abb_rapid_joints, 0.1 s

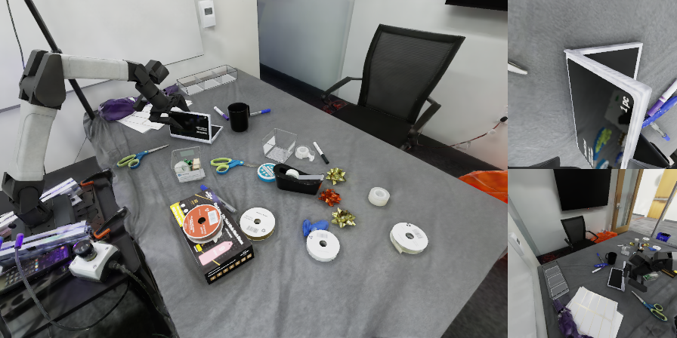R joints 22 130 108 -44 7 -102, 526 140 108, 40 3 -91, 77 52 36, 73. Camera 273 -728 608, 40 62 -67, 81 -58 -5
MoveAbsJ [21.6,130.4,107.6,-44.4,6.9,-101.6], vmax, fine, tool0;
g_MoveTo 72.8;

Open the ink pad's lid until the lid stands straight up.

MoveAbsJ [21.6,129.2,106.6,-44.5,6.9,-101.8], vmax, fine, tool0;
g_MoveTo 73.7;
